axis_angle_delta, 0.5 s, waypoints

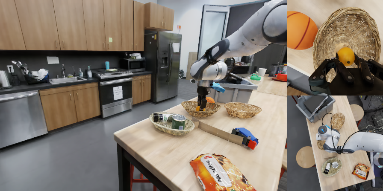R 623 -215 33, 0 0 -100, -78 62 0, 50. Camera 66 493 403, 84 -44 -32, -46 -89 1

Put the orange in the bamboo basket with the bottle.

position: 0.2 0.1 0.0; rotation: -0.65 -0.17 -0.74 0.2; gripper: 7.0
